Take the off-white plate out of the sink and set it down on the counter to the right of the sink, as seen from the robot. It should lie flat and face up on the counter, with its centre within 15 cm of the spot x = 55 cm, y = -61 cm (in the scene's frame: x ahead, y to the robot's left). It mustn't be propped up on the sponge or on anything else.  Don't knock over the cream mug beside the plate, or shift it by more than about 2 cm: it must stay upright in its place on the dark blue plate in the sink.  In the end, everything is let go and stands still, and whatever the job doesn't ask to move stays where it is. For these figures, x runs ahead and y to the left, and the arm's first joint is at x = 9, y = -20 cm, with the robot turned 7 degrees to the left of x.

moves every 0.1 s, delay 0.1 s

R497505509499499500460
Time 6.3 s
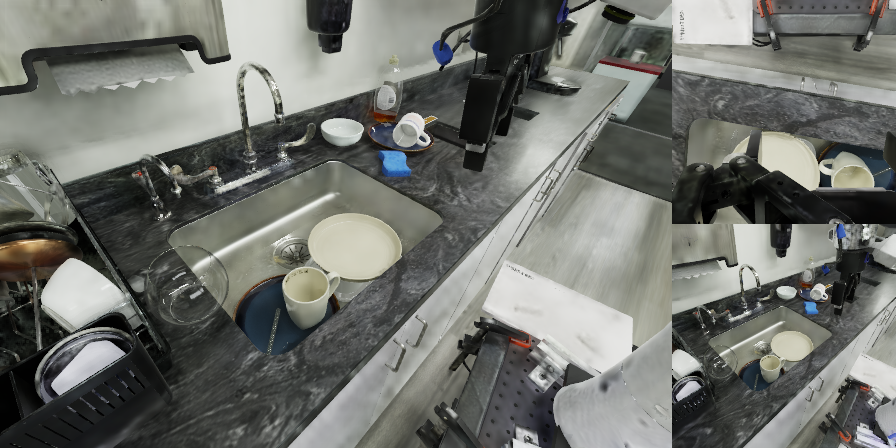C540 R546545336517598501441511420088e632473266

R494511517499498501460
R488520533497496502460
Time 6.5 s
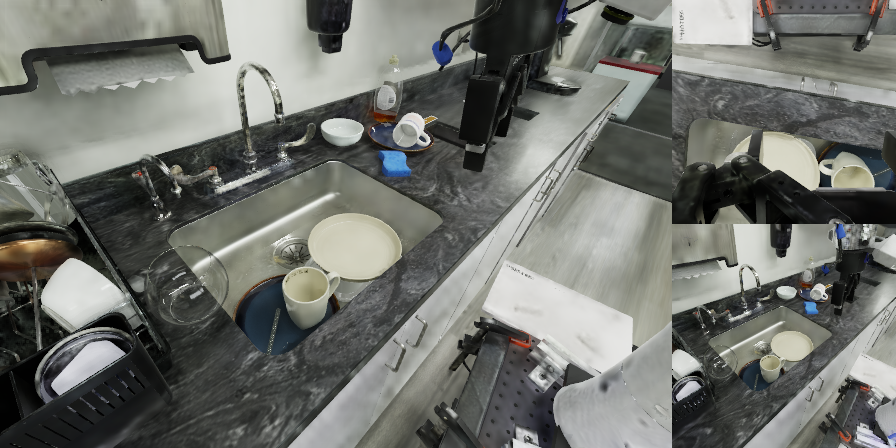C540 R546545337517598500441511420081e632473267

R484528545496495502466
R481536559495493502476
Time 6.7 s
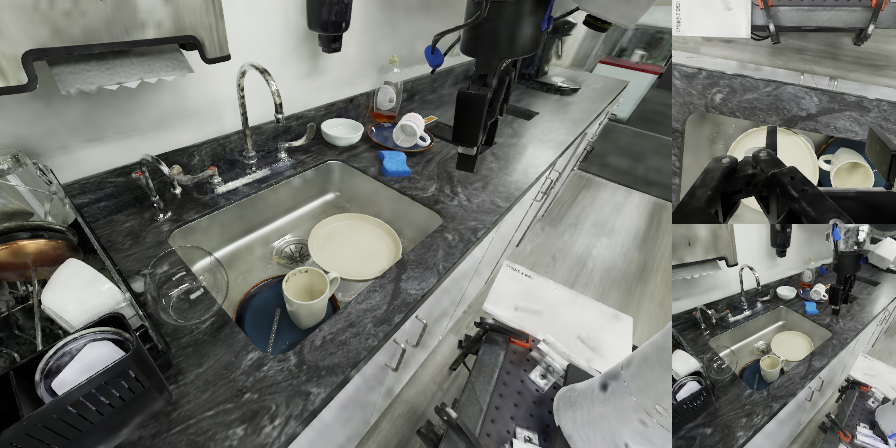C540 R544548340515599499442509419062e630472269

R478541567495492501485
R475543573494491501494
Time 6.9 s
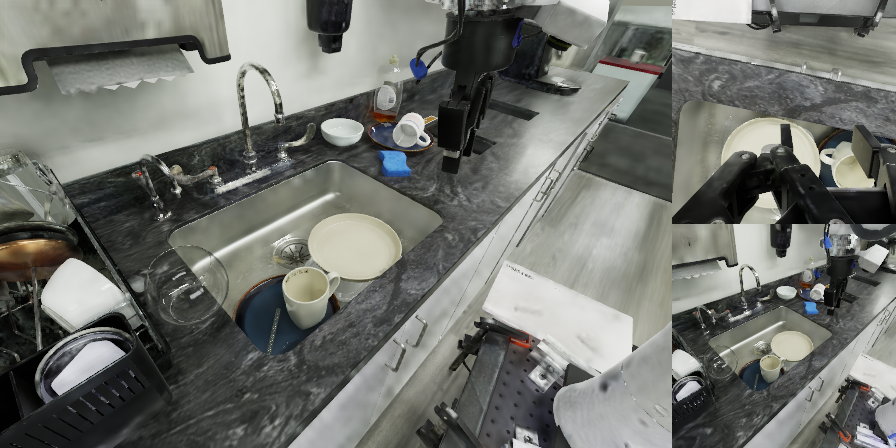C540 R542554347513599498444505417046e625469274

R473543577494490501500
R472544578493490501500
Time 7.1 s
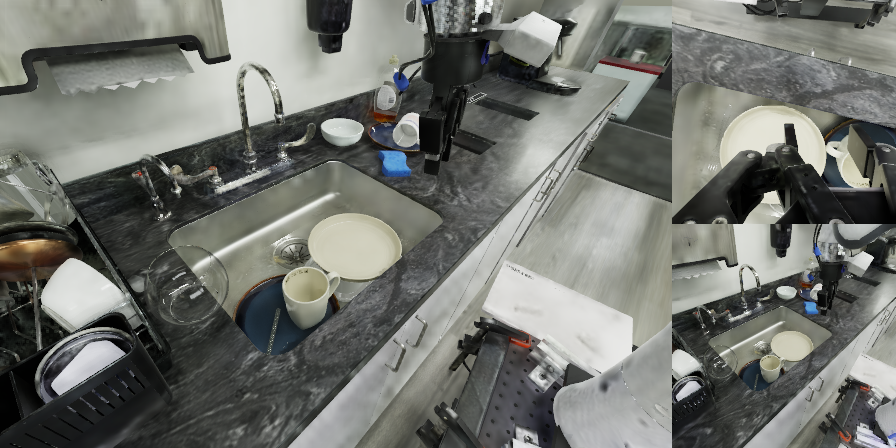C540 R539560357512599496448502415043e618467281

R471545578493489502500
R469546576492489503500
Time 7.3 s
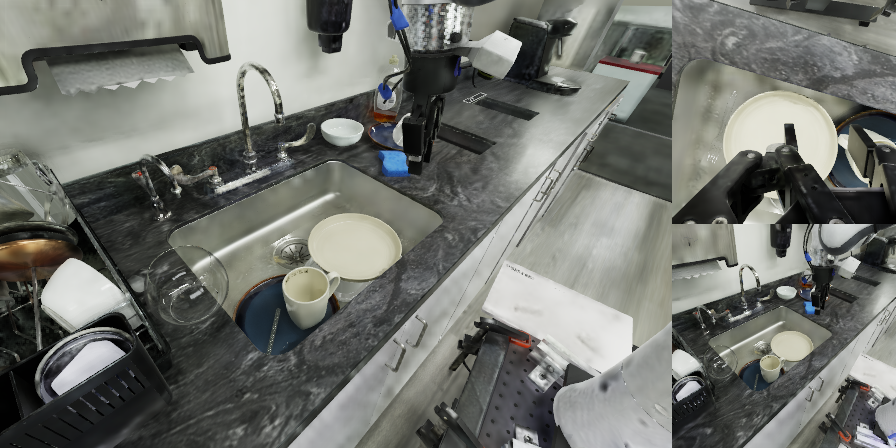C540 R536567367511599494452500412043e609466289

R468547575491489504500
R467549574490488504500
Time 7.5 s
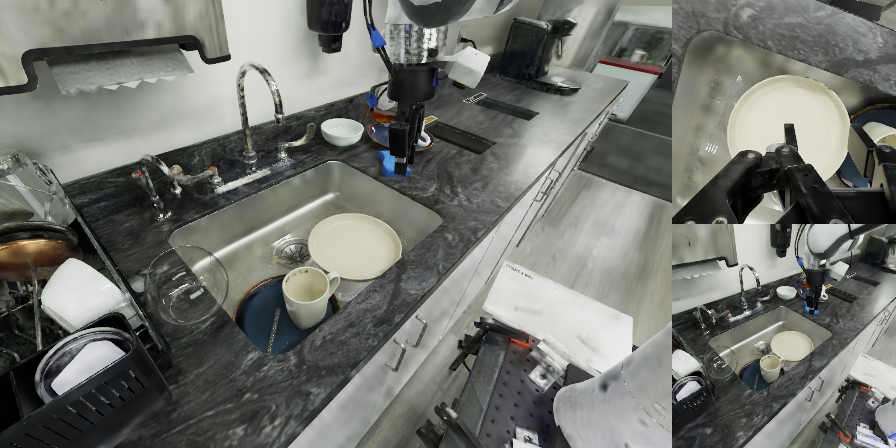C540 R532574377510599491457496410043e600467298

R467550574490487505500
R467553574490486505500
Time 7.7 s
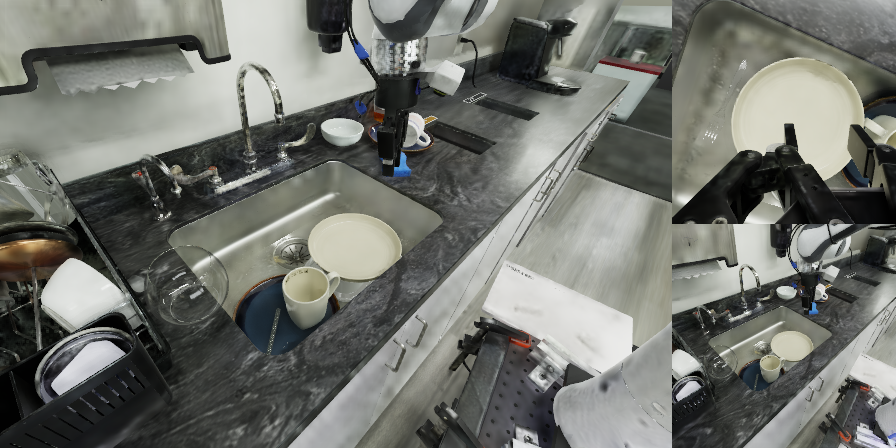C540 R529581386509599487462491408043e591470307

R467555574489485506500
R468559571488484506500
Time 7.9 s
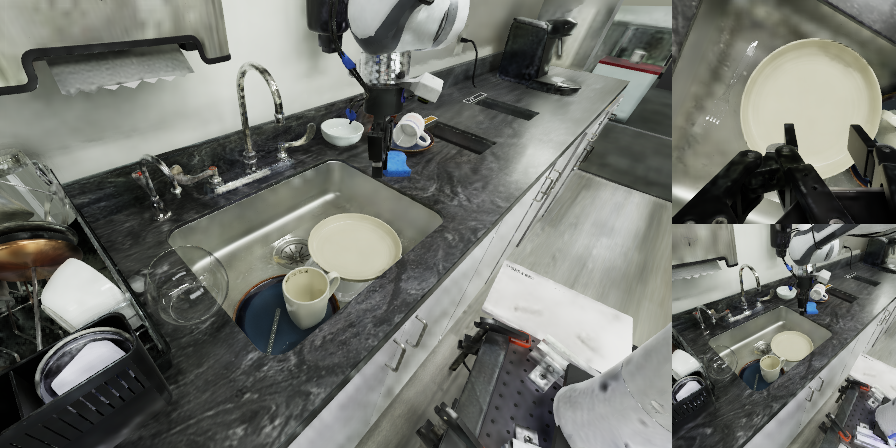C540 R525588396507598483469486406043e582475316

R469561567486482507500
R472559557485481508500
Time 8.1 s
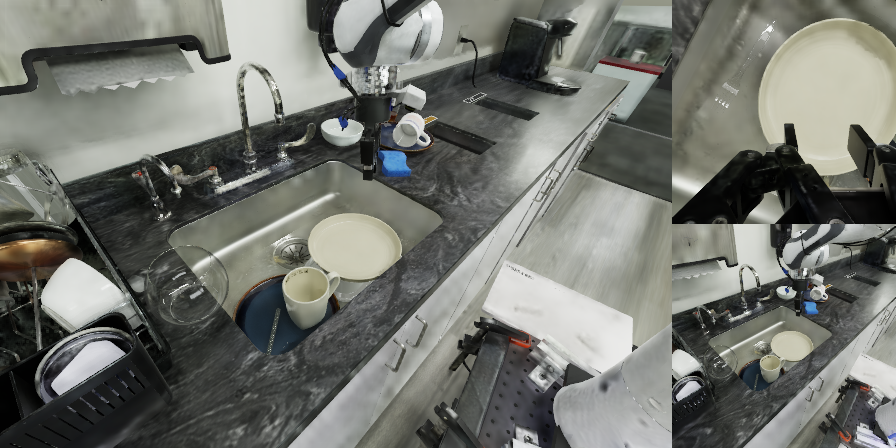C540 R522597405506598479476481405043e575483326

R474557548484480508500
R479548535485482508500
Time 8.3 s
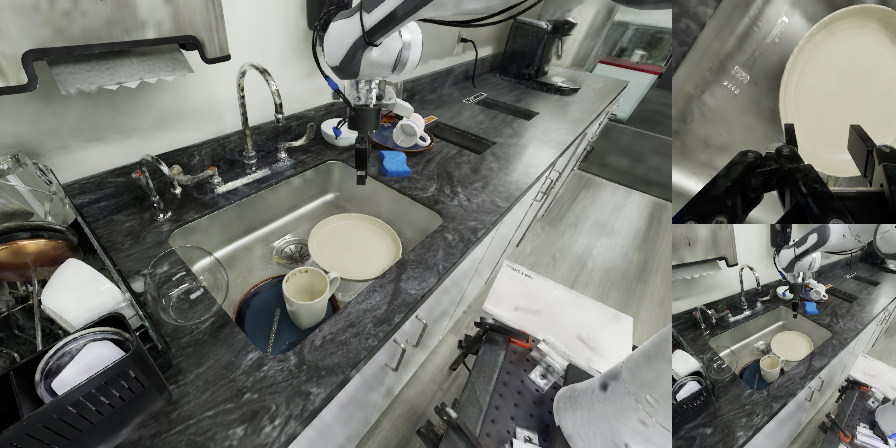C540 R519606413506596473486474405043e570492335

R482539525486484508500
R485527515489487507500
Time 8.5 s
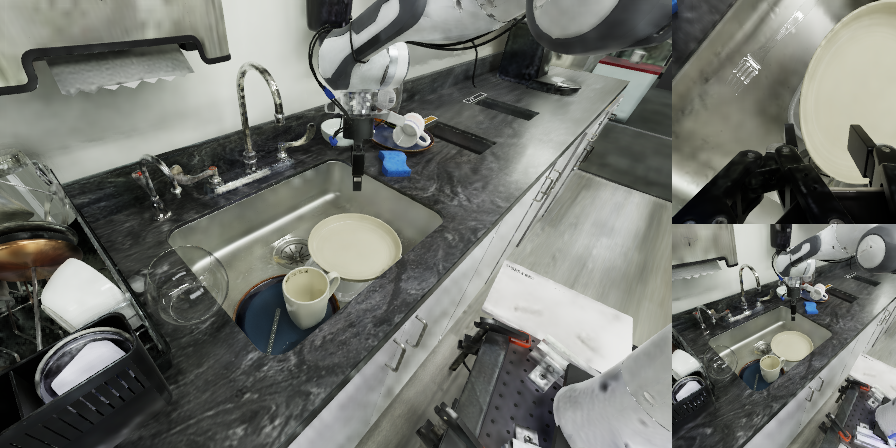C540 R518614417506594467495467406043e568502343

R488517509491490506500
R490507506494493505500
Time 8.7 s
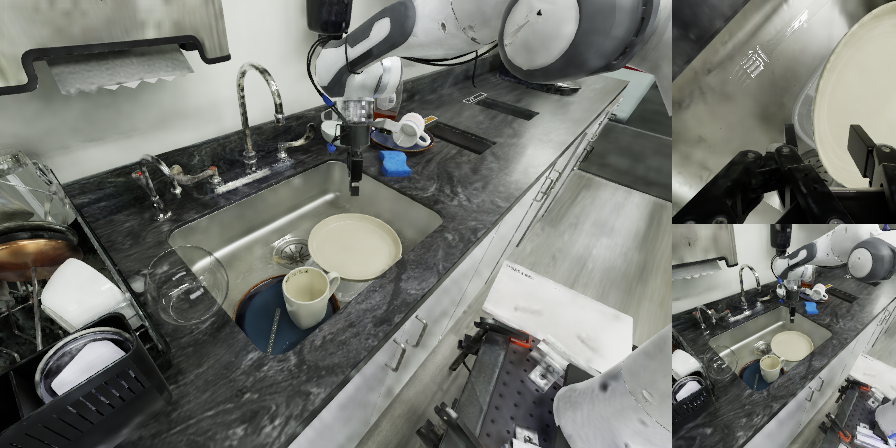C540 R516619419506592462502462407043e567509347

R492500504496496504500
R494497503497498503500
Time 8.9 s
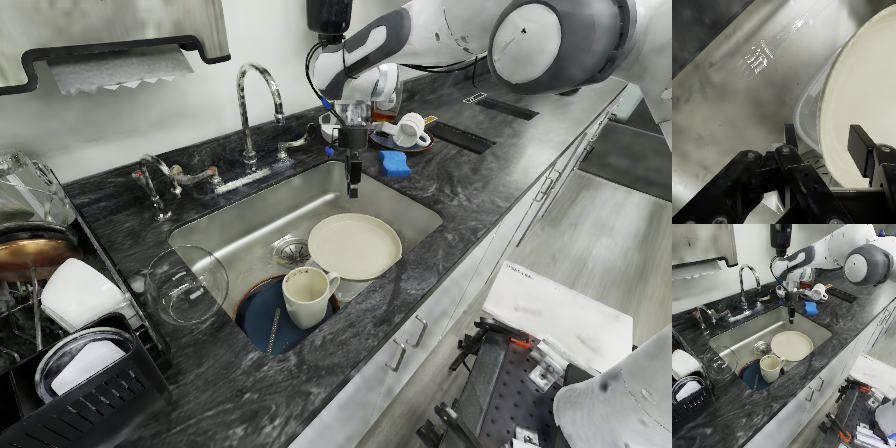C540 R516620419506592461506460408043e566512349

R496496502497499503500
R497497501497500503500
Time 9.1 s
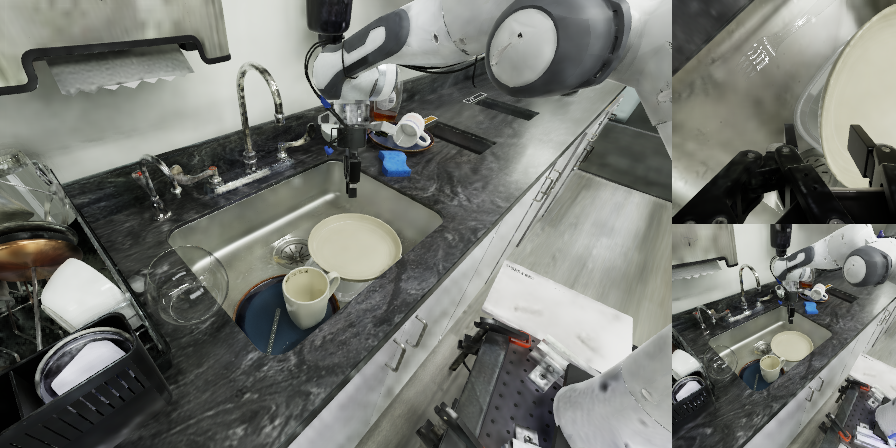C540 R515620420506592460507460409043e566513349

R497498501498500502500
R498500501
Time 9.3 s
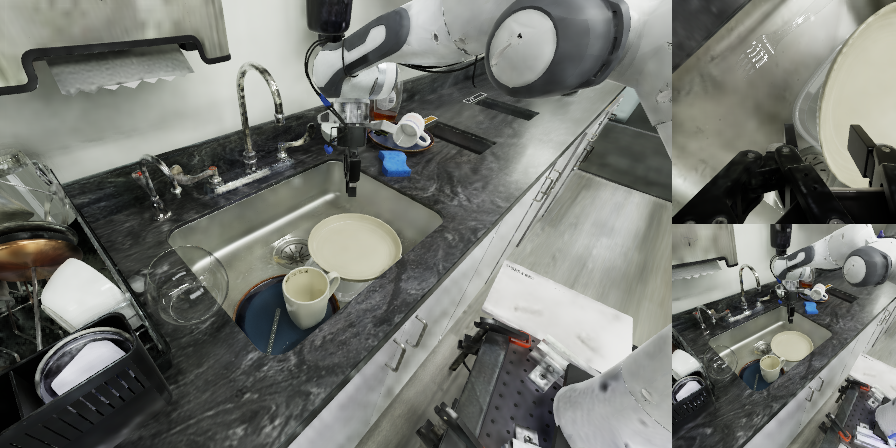C540 R515620420505591460507459409043e566513350

hold
hold
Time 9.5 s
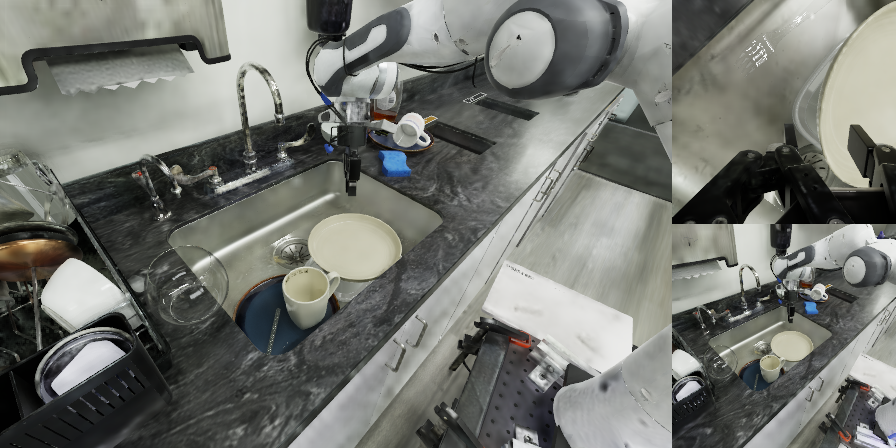C540 R515619420504591459507459409043e566514350

hold
hold
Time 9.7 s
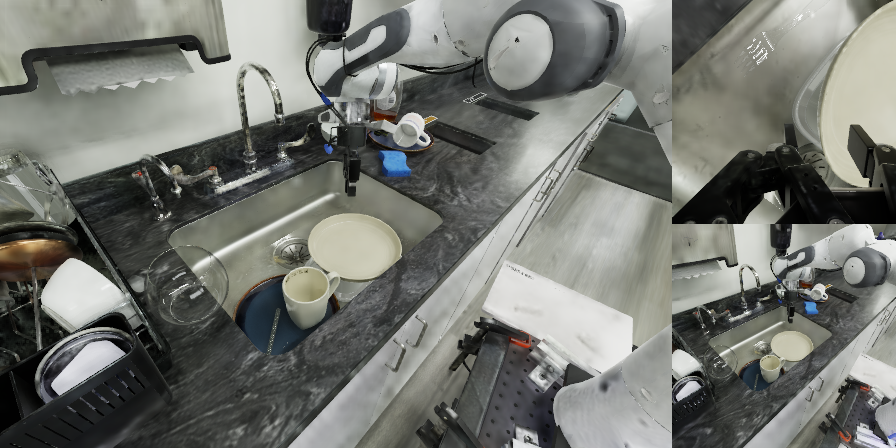C540 R514620420504591459508458409043e566514350

hold
hold
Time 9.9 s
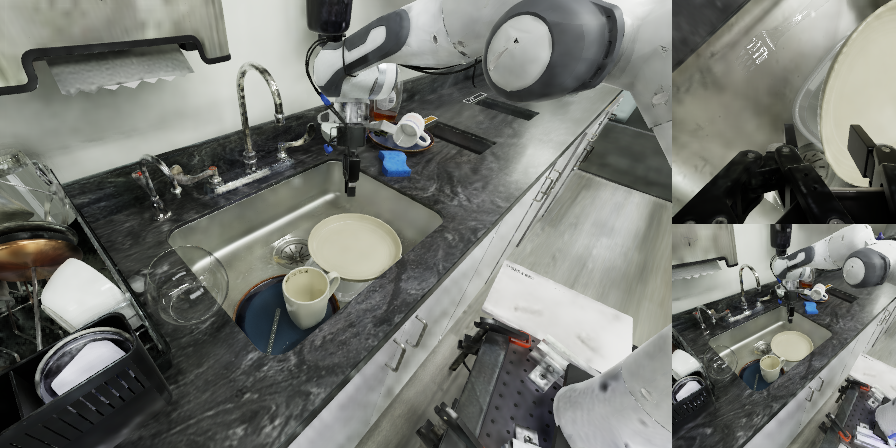C540 R514620420504591459508458409043e566515350

R500505496
R499511493
R499520489
R499528486501500501500
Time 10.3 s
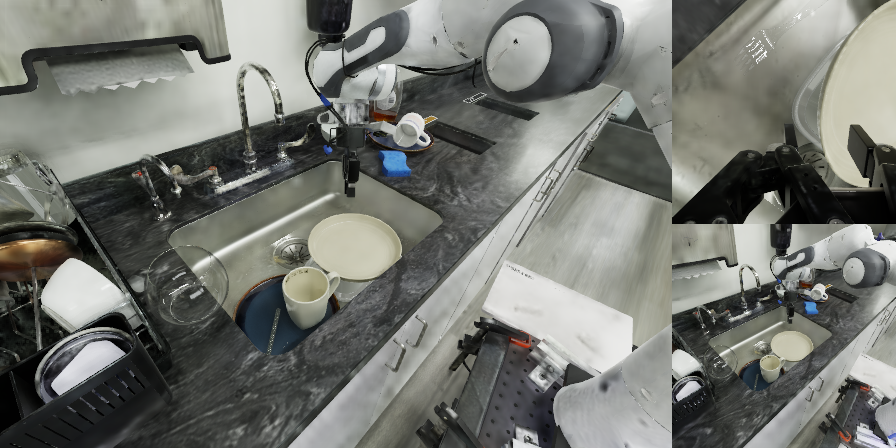C540 R514621419504591458508458410043e566515351

R499531485
R500531485
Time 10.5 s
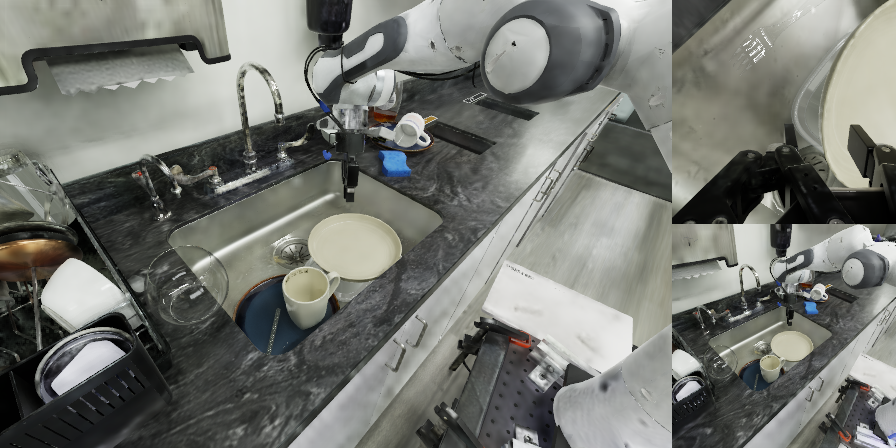C540 R513624418504591458508457410043e566516351

R501526486
R502522488
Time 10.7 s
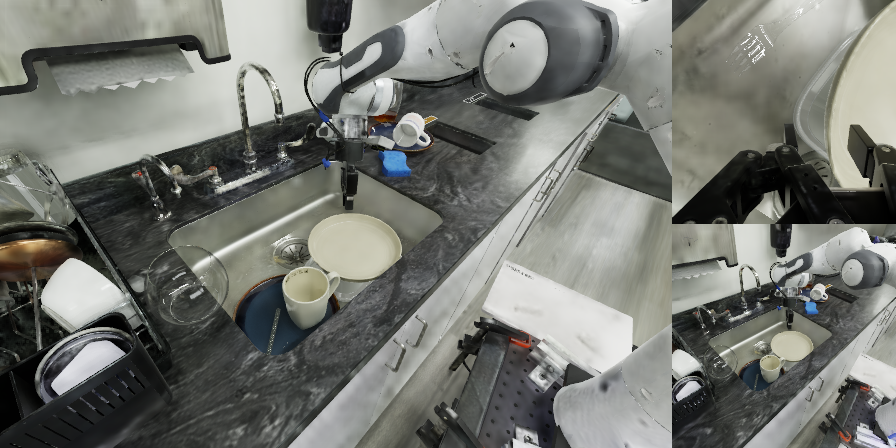C540 R513629416503590457508457410043e565516351

R502517490
R502513492
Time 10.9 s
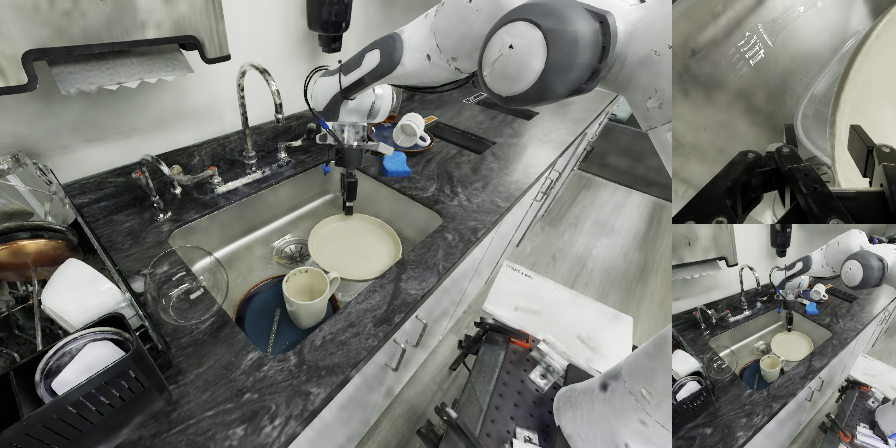C540 R513632414503590457508457410043e565516351

R502508494503500500460
R501505496503500500460
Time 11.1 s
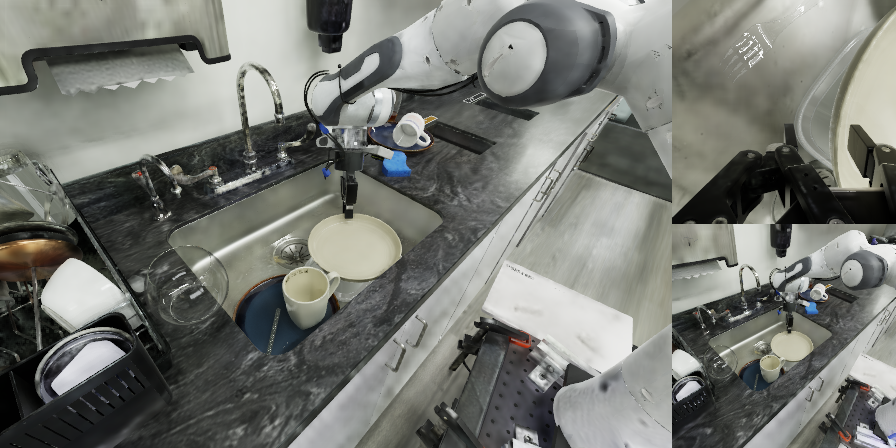C540 R513634414503590457508457410042e565516351

R501503497503500500460
R502502497502500500469
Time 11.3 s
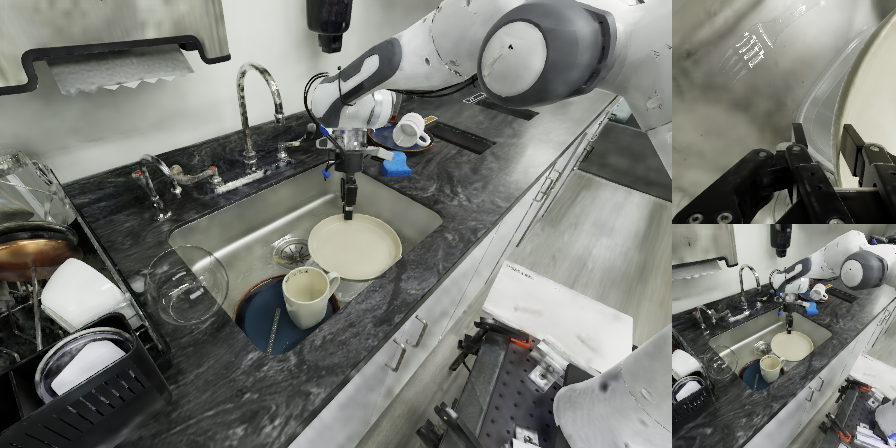C540 R513634413503591458508458410026e565516350

R502501497502500500479
R502501497502500500488
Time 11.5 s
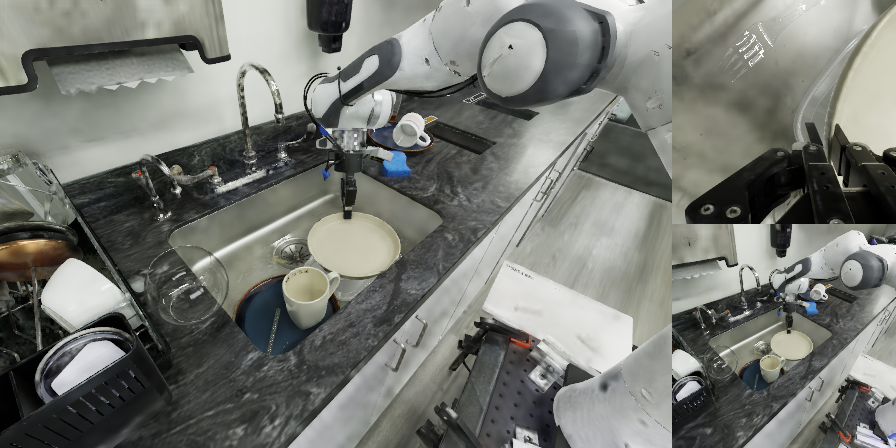C540 R513634413503591458508458410008e565516350

R502501497
R502501497
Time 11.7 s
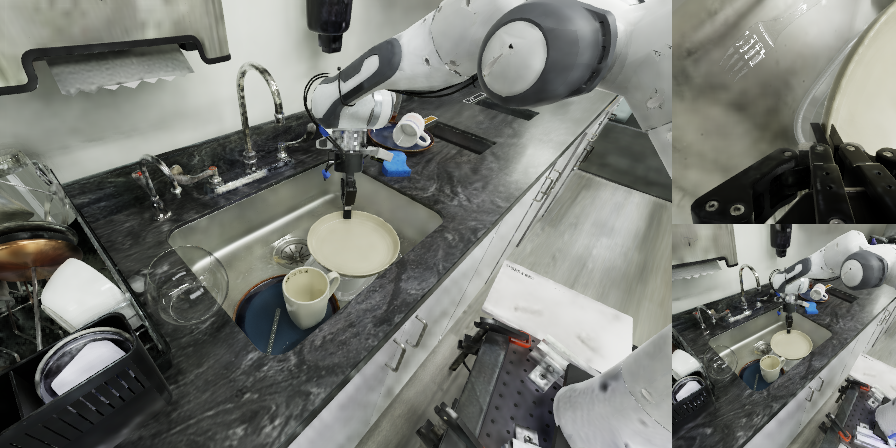C540 R513634413503591458508458410005e565516350

R502501497
R502501498
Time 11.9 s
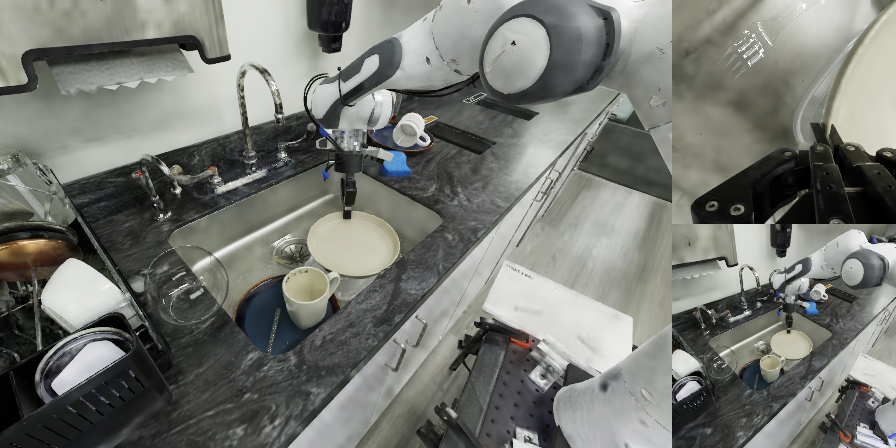C540 R513634413503591459508459409005e565515350

R502501500
R502501501
